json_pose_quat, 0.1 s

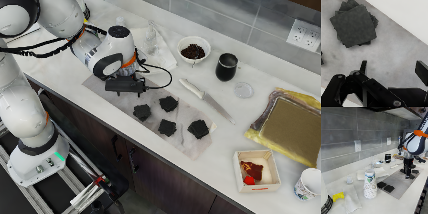R 371 -33 43, 1 -1 -100, -67 74 -1, 76. Camera -50 -661 1043, 39 41 -82, 72 -69 0
{"arm": {"position": [0.371, -0.033, 0.043], "rotation": [0.002, -0.359, 0.933, -0.006], "gripper": 0.076}}

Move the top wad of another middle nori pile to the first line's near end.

{"arm": {"position": [0.368, -0.076, 0.043], "rotation": [0.000, -0.417, 0.909, -0.002]}}
